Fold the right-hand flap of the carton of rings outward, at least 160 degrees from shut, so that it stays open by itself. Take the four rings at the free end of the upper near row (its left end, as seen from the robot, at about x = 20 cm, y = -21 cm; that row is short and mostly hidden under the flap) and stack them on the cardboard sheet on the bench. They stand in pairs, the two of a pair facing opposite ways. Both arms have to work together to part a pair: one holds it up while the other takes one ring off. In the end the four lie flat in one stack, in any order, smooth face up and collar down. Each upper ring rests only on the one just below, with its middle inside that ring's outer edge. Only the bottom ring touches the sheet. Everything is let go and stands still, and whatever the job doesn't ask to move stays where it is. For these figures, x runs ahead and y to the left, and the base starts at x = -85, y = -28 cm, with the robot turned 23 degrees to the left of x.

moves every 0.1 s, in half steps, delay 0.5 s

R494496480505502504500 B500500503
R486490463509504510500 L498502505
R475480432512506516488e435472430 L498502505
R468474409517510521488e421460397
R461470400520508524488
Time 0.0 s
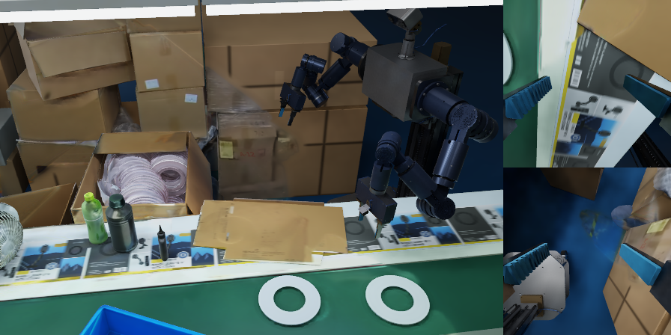C534 R540783776474596489458499591091e573761825 L607779573497600501458498591091e659746563 E500541

R460468393521508527490
R463468390519510526488
R464468388520510524490e473434372
R463468390520510524488e486428378
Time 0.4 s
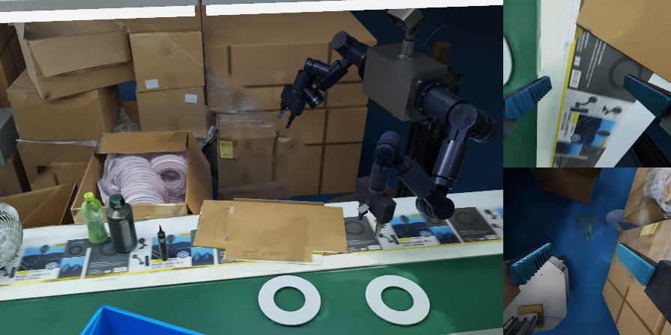C534 R538781764466594497463489592082e566758813 L606779573497600501458498591091e659746563 E500541

R461466391519510526490
R466468393520510524489
R468470399518510523491
R476476421513506519494
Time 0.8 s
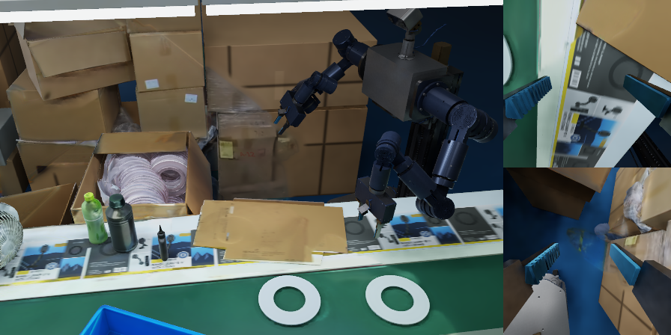C534 R530775741450585515474469591064e557748784 L606779573497600501458498591091e659746563 E500541

R484482447510504513495
R491490476504502506500e529494469
R498496495e511508494
hold
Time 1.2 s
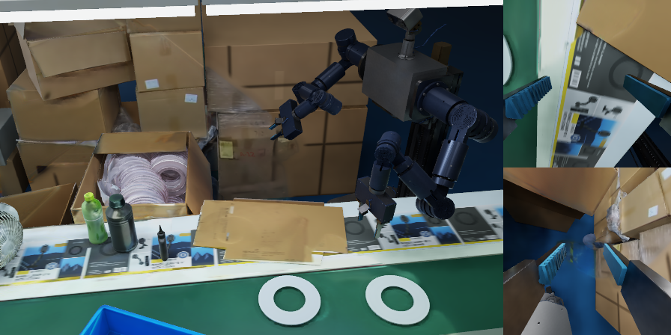C534 R522769717438571532489451587048e559734758 L606779573497600501458498591091e659746563 E500541

hold
hold
B504499500
B509497500
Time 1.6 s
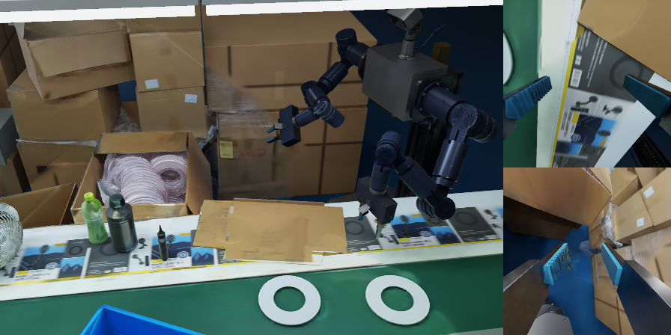C534 R519766706433564536494446584043e566727745 L607779572497600501458498591091e659746563 E500541

B514496500
B518495501
B520494501
B520494501
B520494501
B520494501
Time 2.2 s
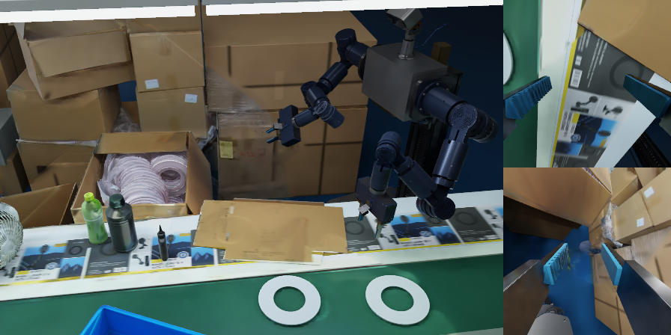C534 R518766706433564537494446584042e565727745 L606779572497600501458498591091e659746563 E500541

B520494501
B520493500
B520493500
B519493501
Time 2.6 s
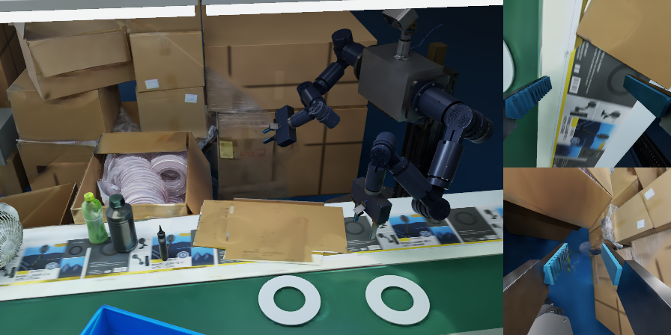C534 R514766705433564537494446584042e561727744 L602779571497600501458498591091e654746562 E500541

B519494501
B519494501
B520494501
B520494501
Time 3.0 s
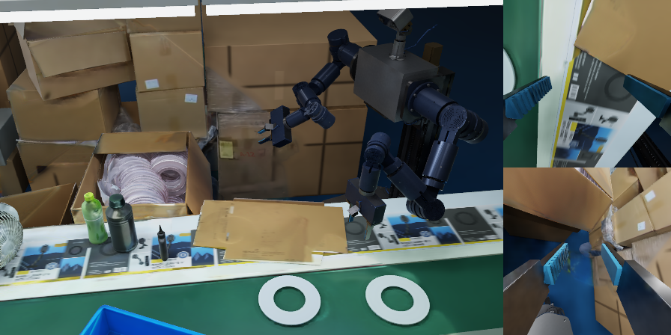C534 R509766705433564537494446584042e557727744 L597779571497600501458498591091e650746561 E500541

B520493501
B520493500
B520493501
B520493501
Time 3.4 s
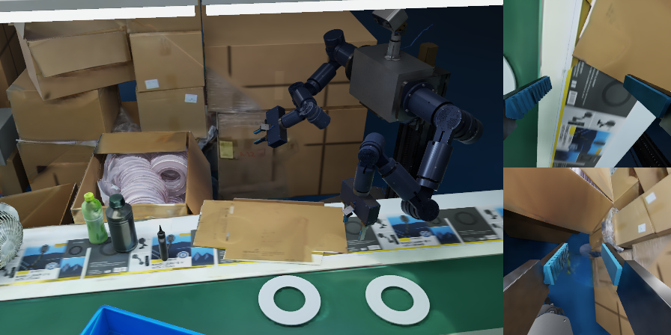C534 R504766704433564537494446584042e551727743 L592779570497600501458498591091e645746560 E500541

B520494501
B520494501
B520494501
B519494501
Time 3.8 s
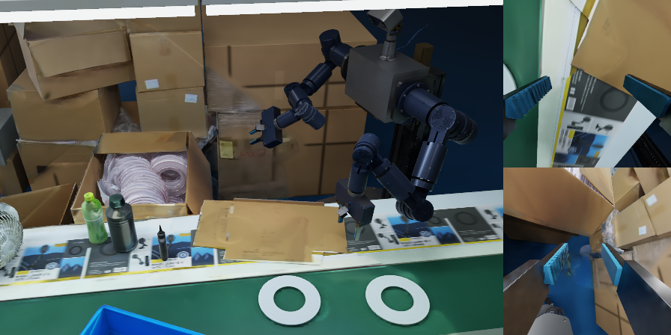C534 R499766703433564537494446584042e546727742 L587779569497600501458498591091e640746559 E500541

B519493501
B519493501
B520493501
B520494501
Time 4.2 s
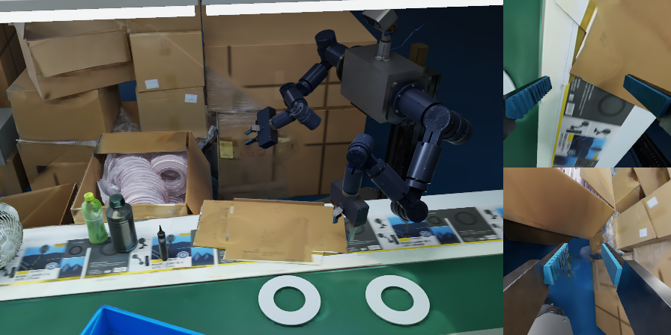C534 R494766702433564537494446584042e541727741 L583779568497600501458498591091e636746559 E500541

B520494501
B520494501
B520494501
B520493501
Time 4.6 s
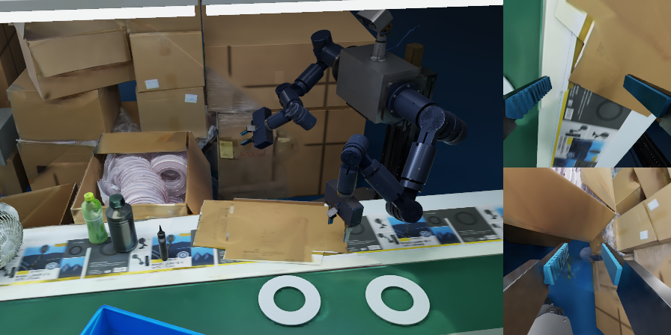C534 R490766701433564536494446584042e537727740 L578779567497600501457498590091e631746558 E500541

B520493501
B520493501
B519494501
B519494501
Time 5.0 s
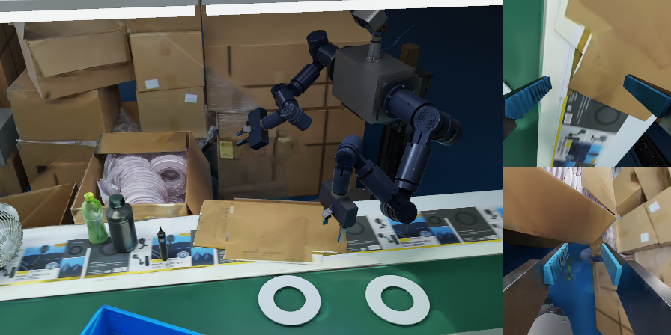C534 R485766700433564536494446584042e532727739 L574779566497600501457498590091e627746557 E500541

B519494501
B520494501
B520493501
B520493501
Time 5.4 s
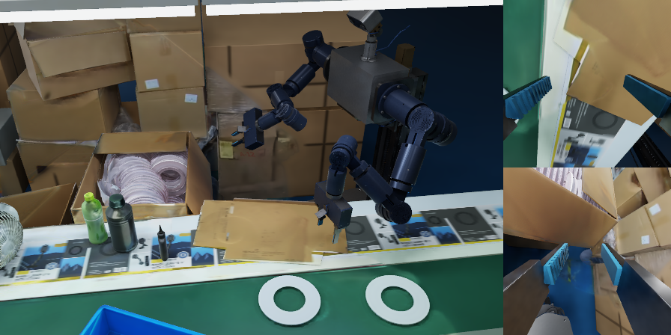C534 R480766699433564536494446584042e527727738 L569779565497600501457498590091e622746556 E500541

B520493501
B520493501
B520494501
B520494501
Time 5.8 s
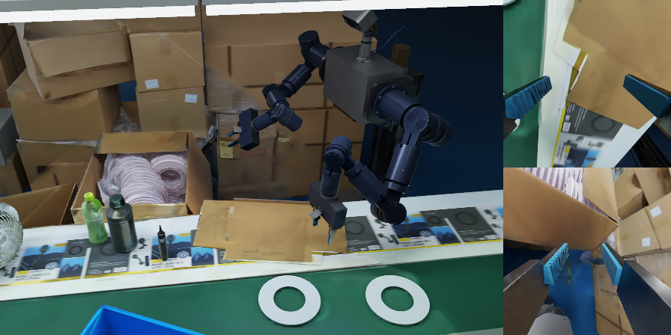C534 R476766698433564536493446584042e523727737 L565779565497600501457498590091e618746556 E500541

B520494501
B519494501
B519493501
B519493501
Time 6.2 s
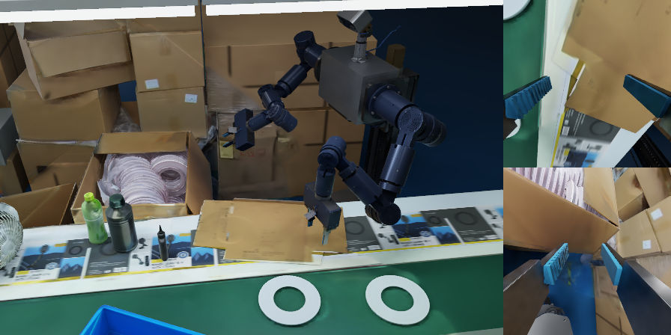C534 R470766697432564536493446584042e517727736 L560779564497600501457498590091e613746555 E500541

B520493501
B520494501
B520494501
B520494501
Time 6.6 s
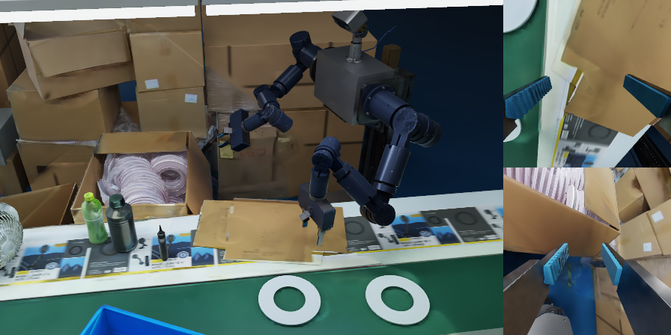C534 R466766696432564536493446584042e512727735 L555779563497600501457498590091e608746554 E500541

B520494501
B520493501
B520493501
B520493501
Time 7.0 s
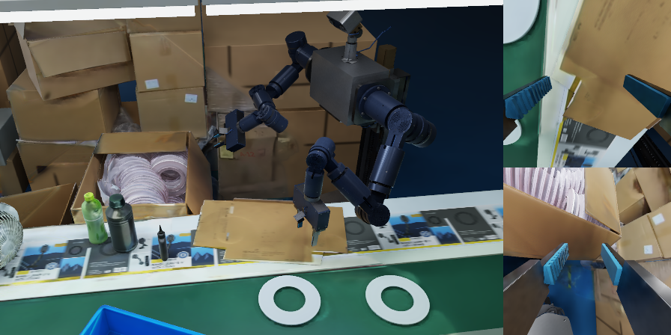C534 R461766695432564536493446584042e508727734 L551779562497600501457498590091e604746553 E500541

B520493501
B519494501
B519494501
B519494501
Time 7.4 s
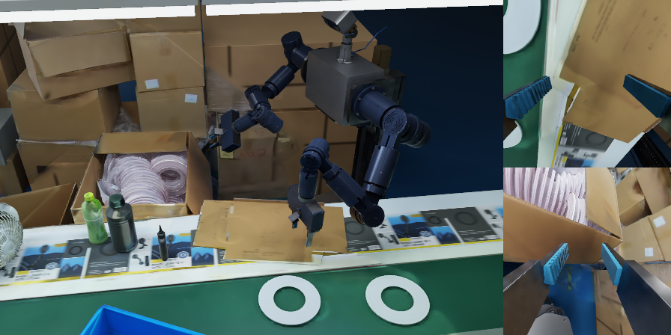C534 R456766694432564536493446584042e503727733 L546779561497600501456498590091e599746552 E500541

B520494501
B520493501
B520493501
B520493501
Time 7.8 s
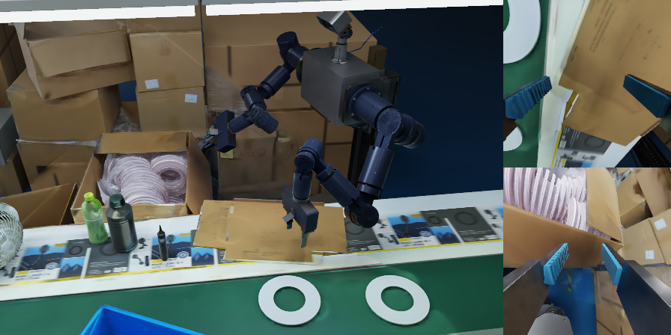C534 R451766693432564536493446584042e498727732 L542779560497600501456498590091e595746551 E500541

B520494501
B520494501
B519494501
B519494501
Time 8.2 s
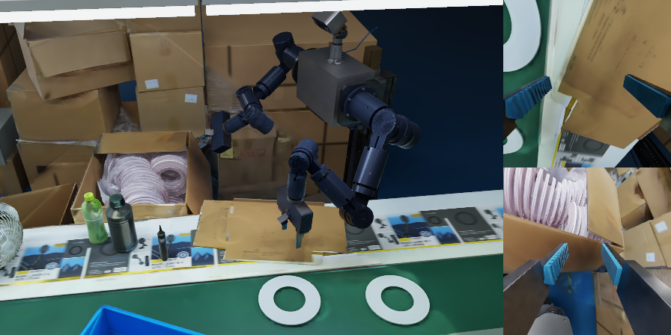C534 R447766692432564535493446584042e494727731 L538779559497600501456498590091e591746551 E500541

B519493501
B520493501
B520493501
B520494501
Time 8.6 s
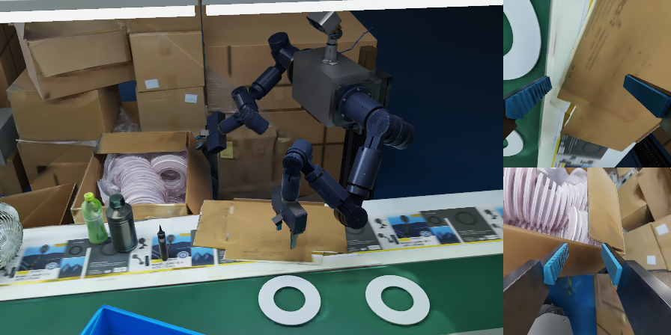C534 R442766690432564535493446584042e488727730 L532779558497600501456498590091e586746550 E500541

B520494501
B520494501
B520493501
B520493501
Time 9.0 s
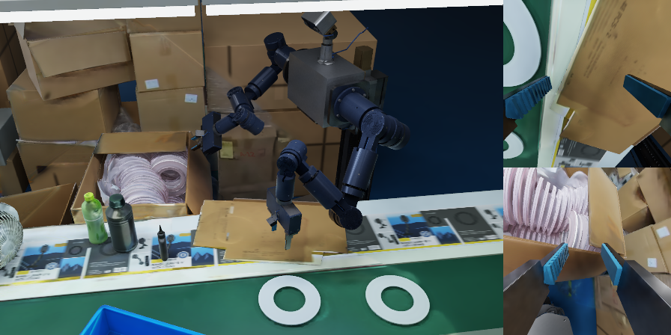C534 R437766689432564535492446584042e483727729 L528779557497600501456498590091e581746549 E500541

B520493501
B520494501
B519494501
B519494501
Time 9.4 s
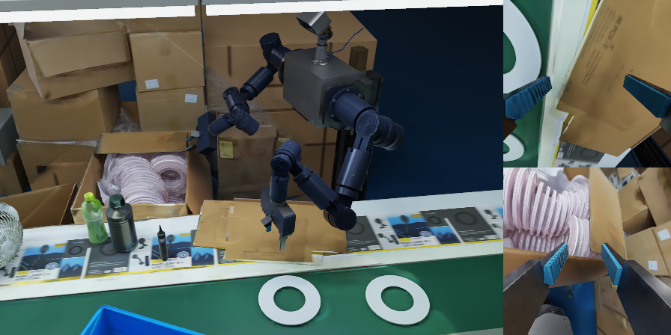C534 R433766688432564535492446584042e479727728 L524779556497600501456498590091e577746548 E500541

B519494501
B520493501
B515495501
B510496501
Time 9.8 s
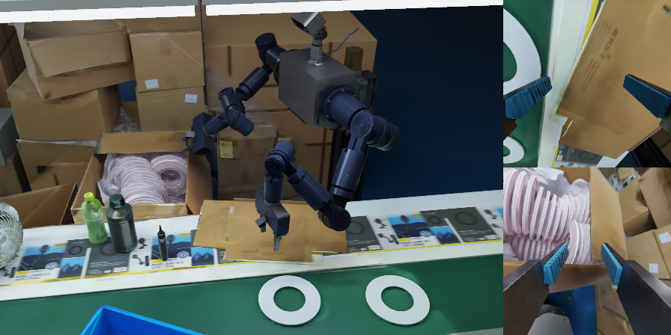C534 R427766687432564535492446584042e474727727 L519779555497600501456498590091e572746547 E500541

B506497500
hold
hold
hold
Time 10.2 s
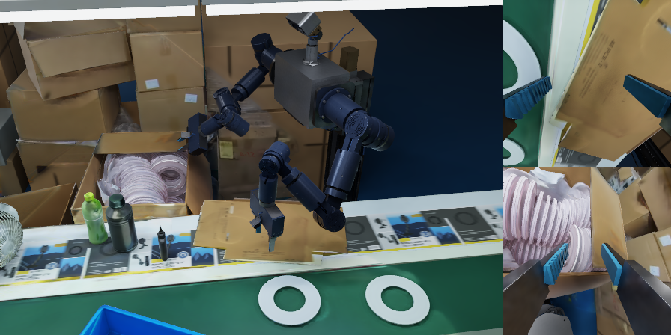C534 R423766686432564535492446584042e470727726 L515779554497600501456498590091e568746546 E500541

hold
R485512504500500500486
R469522509500500500486
R459530516501500498479
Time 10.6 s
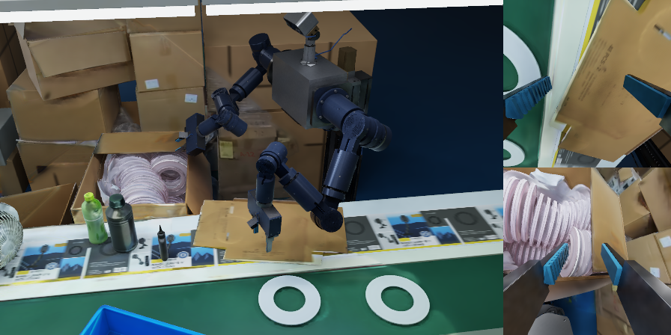C534 R421766686432564535492446584042e467727726 L513779554497600501455498589091e566746546 E500541

R454534518501498498481
R447542523500498500489e492530527
R441552530500500500493e495536529
R446552530500502500495
R452548530
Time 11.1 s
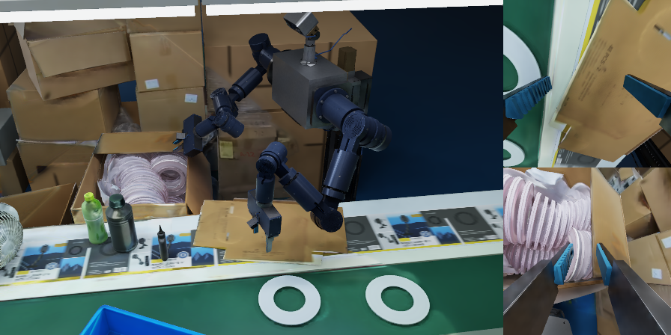C534 R417769687432565535492446584023e466729728 L513779554497600501455498589091e566746546 E500541

R455546529
R454546531
R457538530
R459530529e499520521
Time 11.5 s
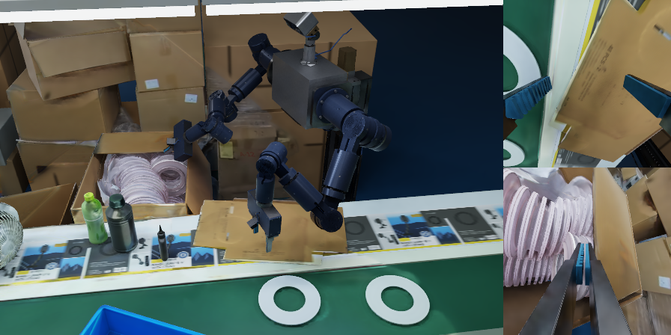C534 R405778692432565535491446584001e463734734 L513779554497600501455498589091e566746546 E500541

R482484524e492512521
R504440520
R508416530497500501500
R508404539
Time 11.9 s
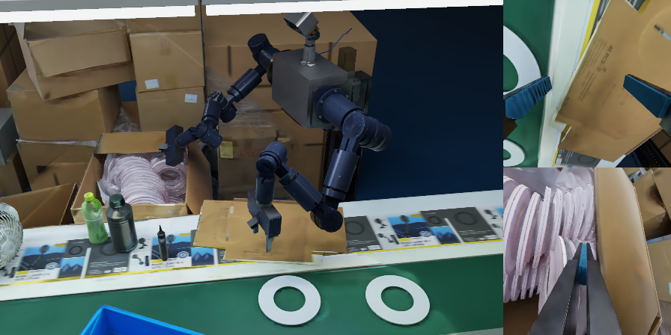C534 R395788699432565535492446584000e461737739 L513779554497600501455498589091e566746546 E500541

R508404553494498504500
R510406562489498504500e477510558
R509414573487498505500e482516560
R510422580484498506500
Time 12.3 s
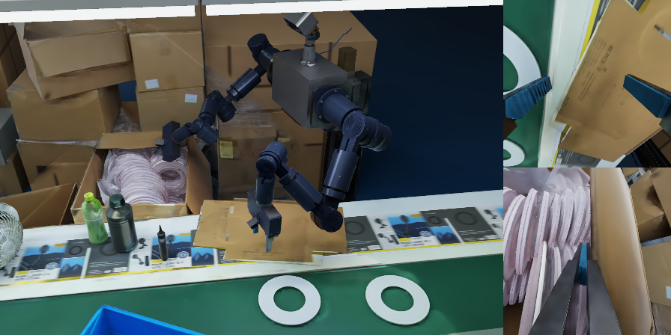C534 R392782704432565534491446584000e458738744 L513779554497600501455498589091e566746546 E500541

R507434595482498505500
R505444600480498504500
R503460608482498505500
R502472614481498506500
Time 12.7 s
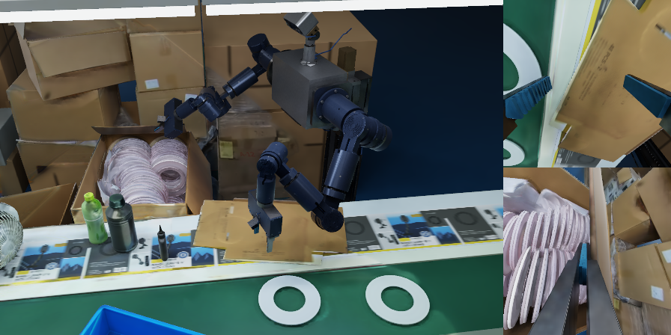C534 R394761715430565529490451587000e451738755 L513779554497600501455498589091e566746546 E500541

R501492598487498505500
R502506583492498503500
R502508561
R500508538499500502500
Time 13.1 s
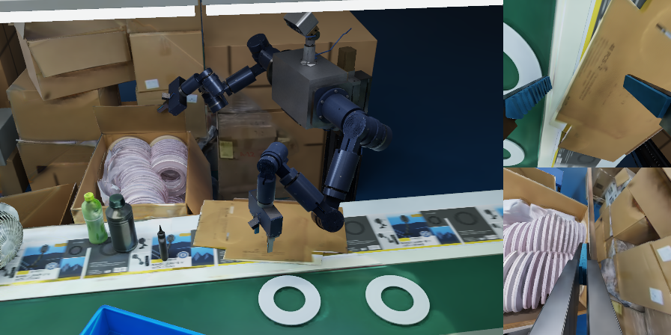C534 R395747735427566518490463592000e447740773 L514779554497600501455498589091e567746546 E500541

R501518549500500504500
R503528568500500504500
R502530559503500504500
R502528541
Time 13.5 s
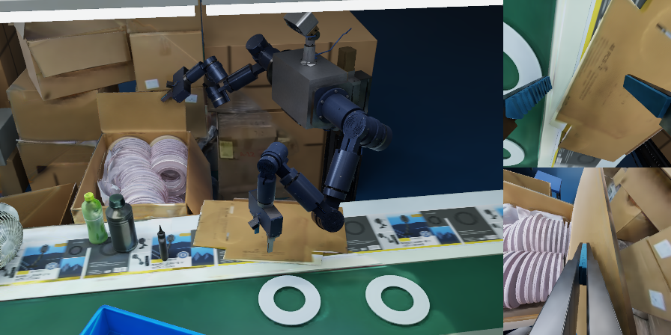C534 R396745755425565511490471595000e451744794 L513779554497600501455498589091e567746546 E500541

R500532536504498502500
R500536540
R501546543504500500500
R502552541507502499500
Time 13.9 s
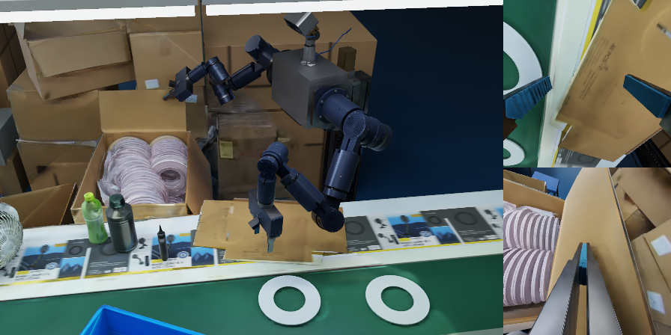C534 R396750766423563511490471595000e458747808 L514779554497600501455498589091e567746546 E500541

R504544533506502496500
R503534521504500497500
R500548522507502495500
R502564528512504490500e523510507
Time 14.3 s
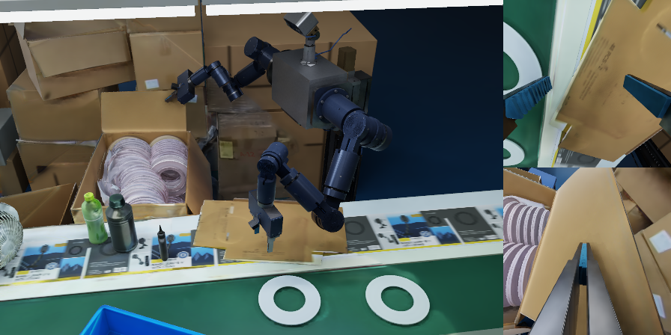C534 R396757775422562511489469594000e467749820 L514779554497600501455498589091e567746546 E500541

R502550519506504492500e516512499
R500536509504504493500
R498552508507504490500
R500570509511506486500
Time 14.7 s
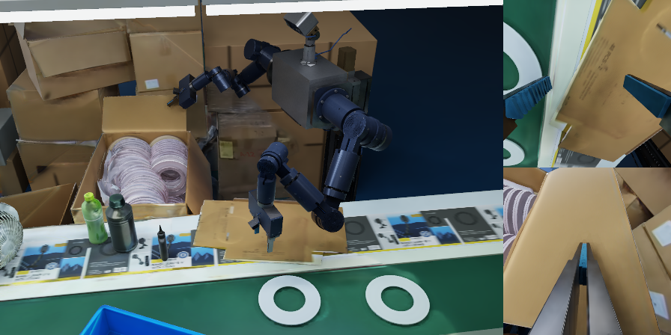C534 R397766781424563514489466593000e475748828 L514779554497600501455498589091e567746546 E500541

R501562503509506486500
R501550498505506489500
R501514485503502495500
R503478470
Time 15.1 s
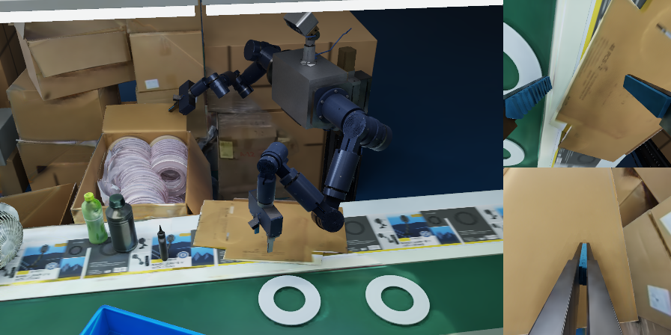C534 R397776785428566520490462592000e477750829 L514779554497600501455498589091e567746546 E500541

R507452445
R507436426
R513444404494500495514
R523456393489502490506
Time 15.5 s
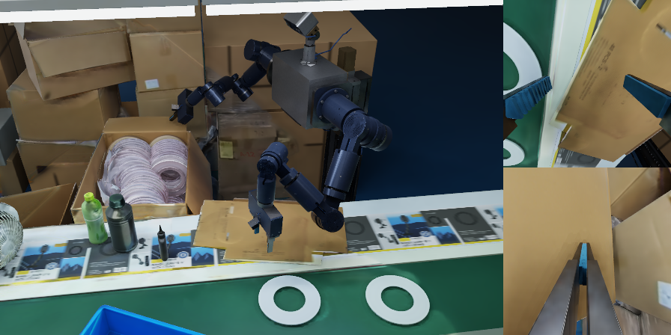C534 R396789786435571527490457590000e476753824 L514779554497600501455498589091e567746546 E500541

R530476388486502489500
R533492385480500486500
R538500385479500483509
R538504385480502481509
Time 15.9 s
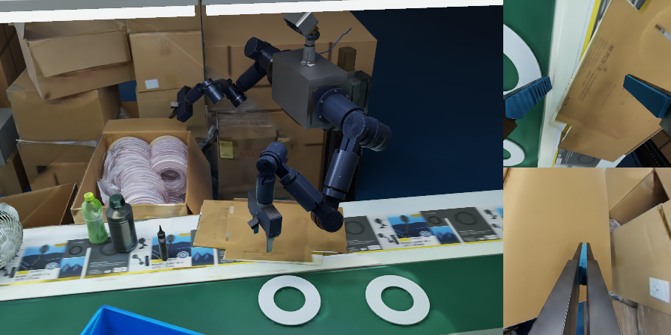C534 R398779773436572528490457590004e467755810 L513779554497600501455498589091e566746546 E500541

R537506387480502482506
R540504386479500483500
R539504388479500483506e500484431
R539504388479502483505e500480436
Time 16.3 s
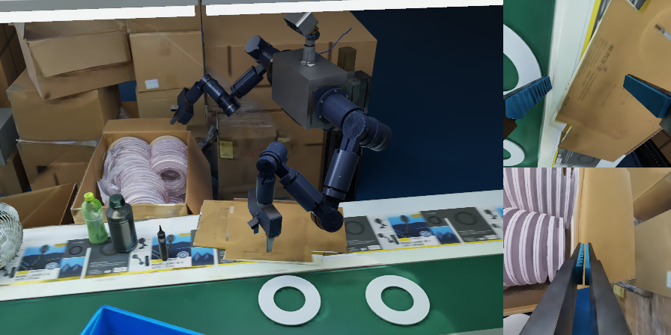C534 R405775749444581519487469594006e460755786 L513779554497600501455498589091e566746546 E500541

R530512397485500486500
R524522400486500487500
R508536419491500491500
R496548436
